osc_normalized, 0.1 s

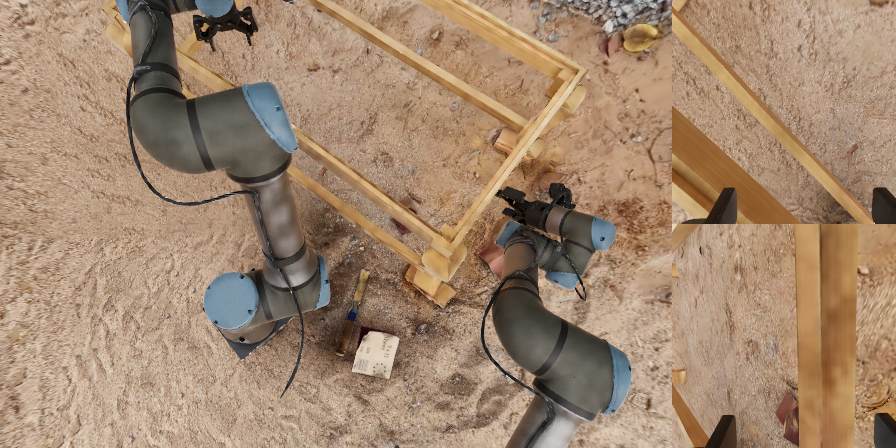R 740 81 188, -10 76 -64, 18 -62 -77, 88. L 388 801 461, -4 -11 -99, 86 -51 2, 88. Camera 69 14 1554, 19 22 -96, 76 -65 0

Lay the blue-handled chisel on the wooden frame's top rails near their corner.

[0.000, 0.000, 0.000, 0.000, 0.000, 0.000, -1.00, -0.330, 0.153, 0.251, 0.055, -0.021, 0.130, -1.00]
